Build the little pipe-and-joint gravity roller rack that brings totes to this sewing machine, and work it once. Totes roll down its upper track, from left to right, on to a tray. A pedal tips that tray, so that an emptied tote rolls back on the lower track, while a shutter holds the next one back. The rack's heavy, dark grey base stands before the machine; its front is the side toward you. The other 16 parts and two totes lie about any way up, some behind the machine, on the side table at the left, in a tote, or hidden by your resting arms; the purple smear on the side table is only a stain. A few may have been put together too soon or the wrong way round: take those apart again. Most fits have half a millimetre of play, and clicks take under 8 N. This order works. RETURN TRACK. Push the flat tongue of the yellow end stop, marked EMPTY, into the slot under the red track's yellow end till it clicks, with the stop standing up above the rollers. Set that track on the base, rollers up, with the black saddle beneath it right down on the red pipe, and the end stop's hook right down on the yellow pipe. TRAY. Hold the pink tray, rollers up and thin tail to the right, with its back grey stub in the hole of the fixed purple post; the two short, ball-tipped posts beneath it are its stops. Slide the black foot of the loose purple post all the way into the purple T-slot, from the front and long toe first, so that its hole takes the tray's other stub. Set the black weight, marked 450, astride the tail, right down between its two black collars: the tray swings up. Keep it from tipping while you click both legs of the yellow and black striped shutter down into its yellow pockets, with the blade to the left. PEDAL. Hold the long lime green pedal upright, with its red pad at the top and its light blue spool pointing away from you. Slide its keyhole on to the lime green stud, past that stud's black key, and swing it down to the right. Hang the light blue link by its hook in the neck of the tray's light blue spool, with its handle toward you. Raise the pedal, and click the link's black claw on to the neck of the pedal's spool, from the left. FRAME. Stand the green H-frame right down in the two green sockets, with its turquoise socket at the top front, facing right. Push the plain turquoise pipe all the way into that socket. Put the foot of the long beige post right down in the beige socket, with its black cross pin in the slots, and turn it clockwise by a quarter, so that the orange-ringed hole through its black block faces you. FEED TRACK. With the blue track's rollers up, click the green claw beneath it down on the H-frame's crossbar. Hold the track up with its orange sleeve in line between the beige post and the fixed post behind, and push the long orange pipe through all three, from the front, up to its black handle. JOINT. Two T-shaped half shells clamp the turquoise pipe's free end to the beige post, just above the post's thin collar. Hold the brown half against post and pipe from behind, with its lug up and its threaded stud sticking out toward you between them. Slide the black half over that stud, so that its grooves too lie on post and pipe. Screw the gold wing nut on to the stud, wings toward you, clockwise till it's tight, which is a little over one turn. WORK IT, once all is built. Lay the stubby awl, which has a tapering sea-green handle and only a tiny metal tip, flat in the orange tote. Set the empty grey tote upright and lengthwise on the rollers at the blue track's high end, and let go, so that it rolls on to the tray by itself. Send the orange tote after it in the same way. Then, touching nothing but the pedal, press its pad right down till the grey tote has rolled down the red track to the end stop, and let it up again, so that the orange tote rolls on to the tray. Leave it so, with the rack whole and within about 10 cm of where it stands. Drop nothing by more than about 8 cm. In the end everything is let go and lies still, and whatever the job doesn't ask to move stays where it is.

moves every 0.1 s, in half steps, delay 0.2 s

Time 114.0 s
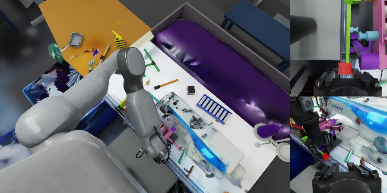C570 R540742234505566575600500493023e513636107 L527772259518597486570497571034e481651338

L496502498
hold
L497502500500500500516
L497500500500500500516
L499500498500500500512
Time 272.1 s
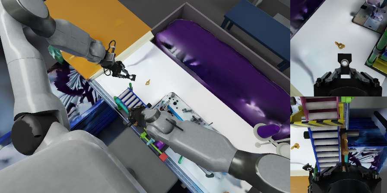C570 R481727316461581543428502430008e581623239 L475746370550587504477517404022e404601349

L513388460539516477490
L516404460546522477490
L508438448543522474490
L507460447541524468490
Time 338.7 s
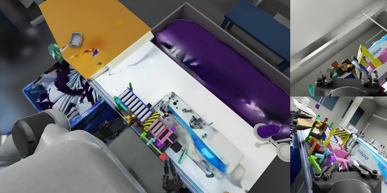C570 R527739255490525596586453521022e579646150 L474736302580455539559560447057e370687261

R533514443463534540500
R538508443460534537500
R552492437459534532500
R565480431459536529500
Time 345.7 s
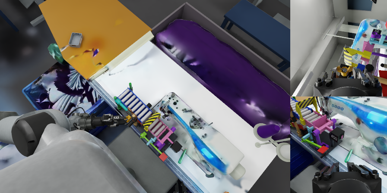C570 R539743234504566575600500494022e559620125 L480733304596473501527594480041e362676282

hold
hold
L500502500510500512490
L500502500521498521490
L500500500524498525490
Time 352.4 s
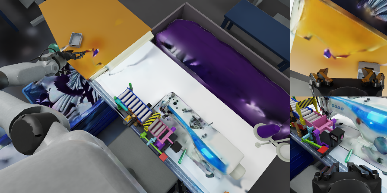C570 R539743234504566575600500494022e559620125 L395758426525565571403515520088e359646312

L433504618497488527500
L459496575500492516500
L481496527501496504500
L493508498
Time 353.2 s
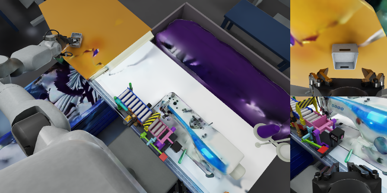C570 R539743234504566575600500494022e559620125 L384759448509570571401500513088e369655323

L501514510
L501526520499500498500
L504528526
L499524533
L500524531
L499522527
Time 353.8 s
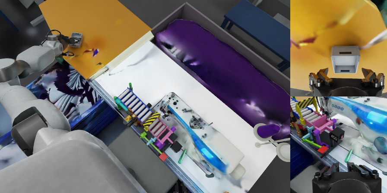C570 R539743234504566575600500494022e559620125 L385765452510570571401501514088e374662324

L498518523
L499514517
L496508511
L498504507
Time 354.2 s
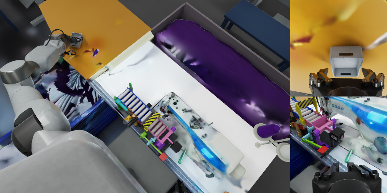C570 R539743234504566575600500494022e559620125 L385768456510570571401501513088e379668326

L498500504
hold
hold
hold
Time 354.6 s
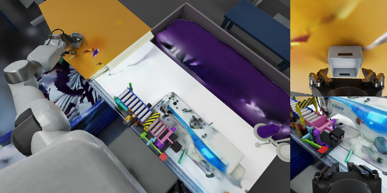C570 R539743234504566575600500494022e559620125 L385769457510570571401501513088e381669327

L501500502497500500460
L501500502499500498460
L501498502500500500460
L500500500500498500460
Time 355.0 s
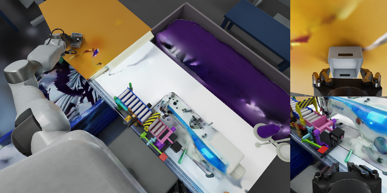C570 R539743234504566575600500494022e559620125 L385769457510570570401501513068e381669327

L503500500500500500460
L503500500500500500460
hold
hold
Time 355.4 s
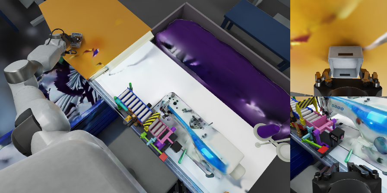C570 R539743234504566575600500494022e559620125 L385769457509570570401501513068e380667327

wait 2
L500482500
L500464500
L511428488501510502490
L526408472503520503490
L548402451504532507490
L531424450504530507490
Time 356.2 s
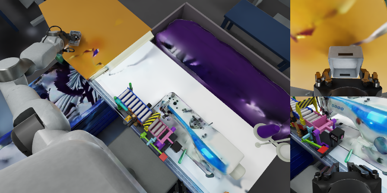C570 R539743234504566575600500494022e559620125 L387753453514569571402500520068e372652326

L544456449500528506490
L533490464497516505490e497454505
L552482456497522503490e466504458
L535464464500520503490
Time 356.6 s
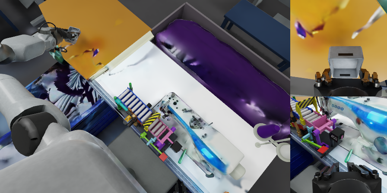C570 R539743234504566575600500494022e559620125 L393745446522569569406496534068e365635325

L538434455503524503490
L563420435504538505490
L576418422503544503490
L580432415501546504490
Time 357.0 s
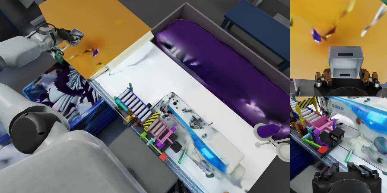C570 R539743234504566575600500494022e559620125 L404733433535571561418492557068e356635312

L583440413501548504490
L585454406498548504490
L585462406497548505490
L586466403498548507490
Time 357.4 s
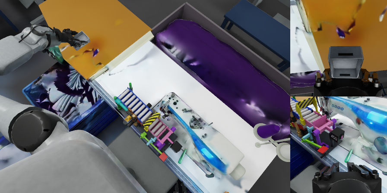C570 R539743234504566575600500494022e559620125 L419723416549573548439489579068e351633303

L584466404500548506490
L584464402497548505490
L581460404498546507490
L581454407498546507490
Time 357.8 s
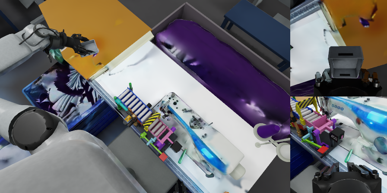C570 R539743234504566575600500494022e559620125 L436716396559576527471489595068e350629300

L580454403498548507490
L580456403498548507490
L580460400497550505490
L580474397495550504490
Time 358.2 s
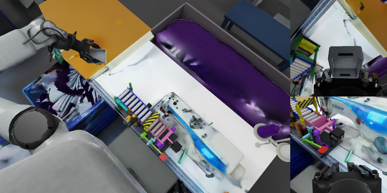C570 R539743234504566575600500494022e559620125 L452708375560580505505490599068e351627303

L579488395494552505490
L575514394493550504490
L573532398493548501490e539510570
L561554403493542501490
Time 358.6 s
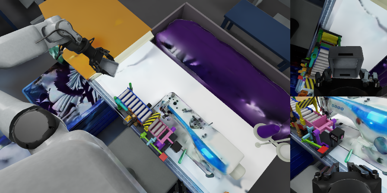C570 R539743234504566575600500494022e559620125 L468705354555581481540495591068e356627313

L561556411494536500490
L547554428494526500490
L536548440496520501490
L525538458496514501490
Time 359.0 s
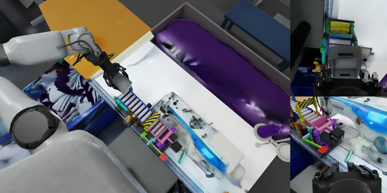C570 R539743234504566575600500494022e559620125 L481715336548580464562498578068e364628325

L521530466497512500490
L518528474498510501490
L518528472498510501490
L510518484499506498490
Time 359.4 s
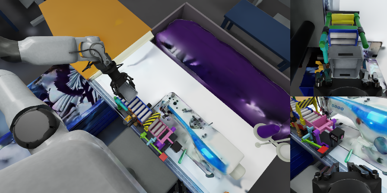C570 R539743234504566575600500494022e559620125 L485722329544580459569499573068e371628332

L499508493
L498504501
hold
hold
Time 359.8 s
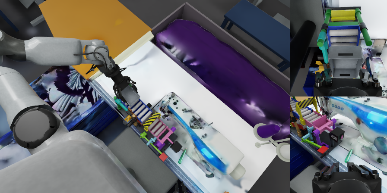C570 R539743234504566575600500494022e559620125 L487724327544579458571499571068e373628335

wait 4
L499506498
L500512497
L500514497
L499512498
L499514498498500501490
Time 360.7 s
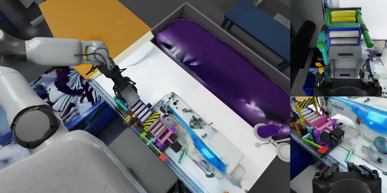C570 R539743234504566575600500494022e559620125 L487726326544579458571499571068e374628335

L499512498
L500512500
L500512500
L500512500
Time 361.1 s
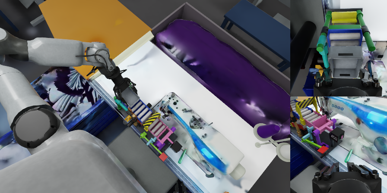C570 R539743234504566575600500494022e559620125 L487728326543579457571500571068e375629336

L500512500
L500514500
L499512498
L499512498
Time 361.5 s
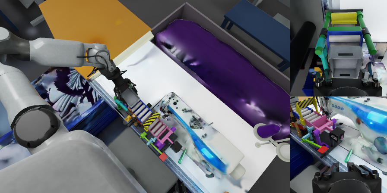C570 R539743234504566575600500494022e559620125 L487731326543579457571500571068e376629337

L500514500
L500512500e511492509
L500512500e511492509
L501512502
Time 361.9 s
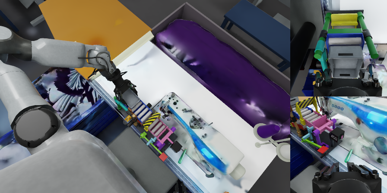C570 R539743234504566575600500494022e559620125 L486734326543579457571500571068e377629338

L500512500
L500506500
hold
hold
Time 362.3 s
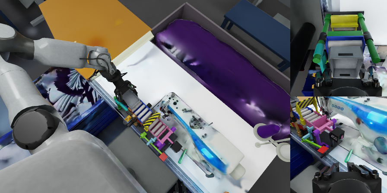C570 R539743234504566575600500494022e559620125 L487736326543579457571500571068e379628339

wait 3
L500500500500500500514
L500500500500500500508
L500500500500500500506
hold
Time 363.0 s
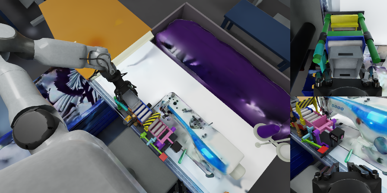C570 R539743234504566575600500494022e559620125 L487736326543579457571500571075e379628340

hold
hold
L497494503
L495490507
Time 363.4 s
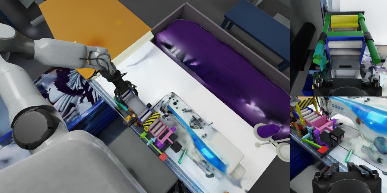C570 R539743234504566575600500494022e559620125 L487736326543579457571500571075e378628339

L489474515
L484460521
L484454527
L484454527
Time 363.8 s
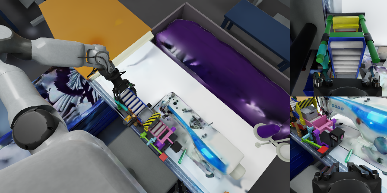C570 R539743234504566575600500494022e559620125 L484732328543579456571501571075e376628337

L492472518
L499488508
L501496502
L501496502
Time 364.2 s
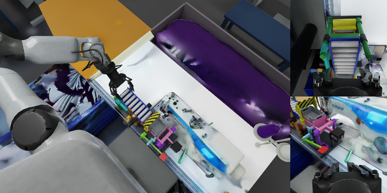C570 R539743234504566575600500494022e559620125 L481726331543579457571500571075e372628333

hold
hold
hold
hold
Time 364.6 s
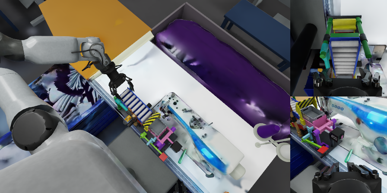C570 R539743234504566575600500494022e559620124 L481726331543579457571500571075e372628333

hold
R534484469490492495500
R567468437481482487500
R610476429474478475500
R613500432468470472500
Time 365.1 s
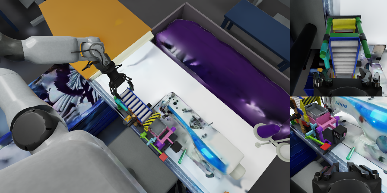C570 R543741228499571570600498503022e553616121 L481726331543579457571500571075e371628333

R613518448466468476500
R615530456466472479500
R617522468470476483500
R616514469468482488500
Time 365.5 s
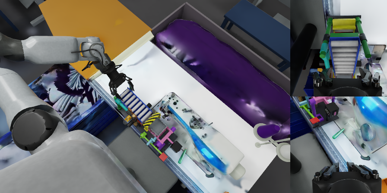C570 R564745214498587549595486527022e545611117 L481726331543579457571500571075e371628333

R621512475470486489500
R617514486471488491500
R618530499468486493500
R612542514469484498500
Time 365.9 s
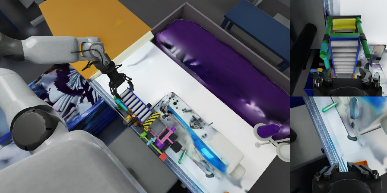C570 R587749205500597526591489540022e555619123 L481726331543579457571500571075e371628333

R605554531472484501500
R598562537472484501500
R557540533484488500500
R516514525
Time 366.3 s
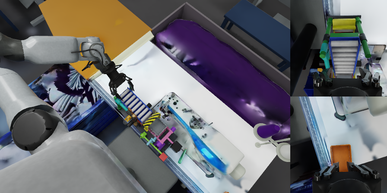C570 R609759206499600502586500551022e570629134 L481726331543579457571500571075e371628333

R500502506
hold
hold
R501514502501502502500
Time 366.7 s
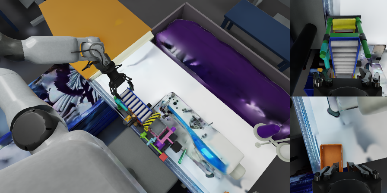C570 R611761209499600501585500553022e576634141 L481726331543579457571500571075e371628333

R500530500
R497540497
R495542497500502503500
R496540498
R497538497
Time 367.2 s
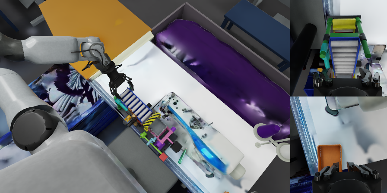C570 R612768209498600502586500552022e577636143 L481726331543579457571500571075e371628333

R494530500
R494524500
R497516500
R496510498
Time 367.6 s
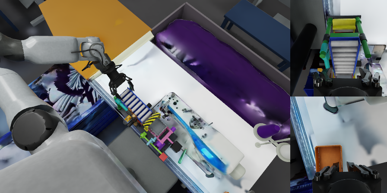C570 R611773209498600502586501552022e578638145 L481726331543579457571500571075e371628333

R497506500
R497504500
hold
hold
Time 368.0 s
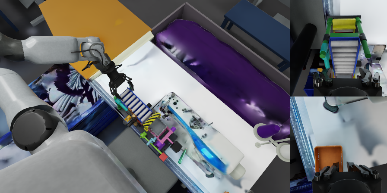C570 R611774209498600502586501552022e578638146 L481726331543579457571500571075e371628333

hold
R499502498500500500477
R499500498500500500477
R500500500500500500487
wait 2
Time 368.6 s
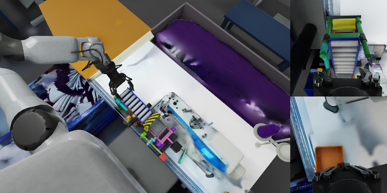C570 R611774209498600502586501552002e578638146 L481726331543579457571500571075e370628332

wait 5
R500482500 L520458475502500496509
R500464500 L541416449503500492509
R478440511504496505498 L566416417499506496506
R453426522509490511498 L576438404493508504500
R424430534514486517498 L579456398490506513500
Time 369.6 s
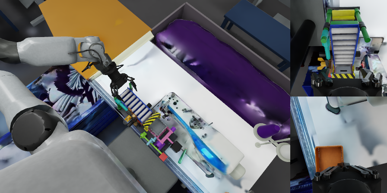C570 R608768209496600502585503553002e577636143 L488714323545579458570499571083e372628334

R408438540517488520498 L579466401490500519500
R397442546517490520498 L581458404494496521500
R398442547514490517498 L579450411500494521500
R399442555513488515498 L587454415516498507500
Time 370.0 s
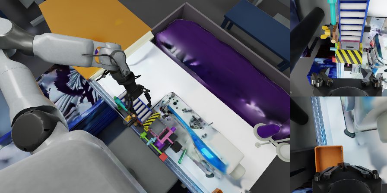C570 R590756217481597512579508561002e573632138 L505706303535581453568513573083e390624346

R403442562513490515498 L592464416532504494500e646440544
R407442569510490515498 L547480441520506493500e593442523
R411442574509488513498 L504496480507506499500
R414444587510488512498 L496504501
